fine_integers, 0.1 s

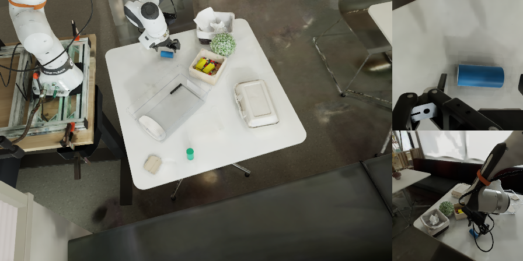R 456 134 43, 10 27 -96, 97 -25 3, 87. Camera 497 -901 1200, 4 45 -89, 99 -12 -2
45595,13358,4291,-23387,-18296,-3662,8726

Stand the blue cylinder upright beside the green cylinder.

44914,13665,5211,-21596,-19927,-3174,8780
